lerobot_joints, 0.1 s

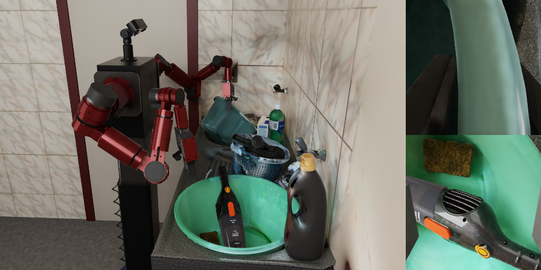R joints 148 -84 64 115 55 -149 43, 327 -382 249, 14 3 -99, -36 93 -2, 54. L joints -132 -54 115 -100 -68 108 -30, 444 455 249, 6 -31 -95, -14 -94 30, 13. Camera 490 -1494 791, -10 93 -34, 99 10 0
{"right_j1.pos": 148.4, "right_j2.pos": -83.9, "right_j3.pos": 64.1, "right_j4.pos": 115.1, "right_j5.pos": 55.0, "right_j6.pos": -148.9, "right_j7.pos": 42.8, "right_grip.pos": 70, "left_j1.pos": -131.9, "left_j2.pos": -53.6, "left_j3.pos": 114.8, "left_j4.pos": -100.4, "left_j5.pos": -67.6, "left_j6.pos": 108.5, "left_j7.pos": -29.5, "left_grip.pos": 17}

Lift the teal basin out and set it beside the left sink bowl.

{"right_j1.pos": 148.4, "right_j2.pos": -83.9, "right_j3.pos": 64.1, "right_j4.pos": 115.1, "right_j5.pos": 55.0, "right_j6.pos": -148.9, "right_j7.pos": 42.8, "right_grip.pos": 70, "left_j1.pos": -133.7, "left_j2.pos": -52.5, "left_j3.pos": 112.3, "left_j4.pos": -104.7, "left_j5.pos": -72.8, "left_j6.pos": 111.1, "left_j7.pos": -30.8, "left_grip.pos": 0}
